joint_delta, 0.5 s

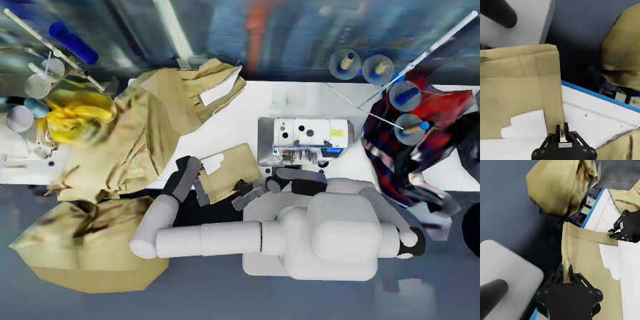R joints 30 0 -84 -91 -18 36 45, 153 275 44, -10 62 -77, 82 49 29, 10. L joints -77 95 117 -106 56 -34 -35, 243 458 24, 11 5 -99, -39 92 0, 9. Camera 79 250 1416, 15 1 -99, 3 -100 0

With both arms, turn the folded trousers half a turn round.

R474497512498505516477490 L498492497507530485526491
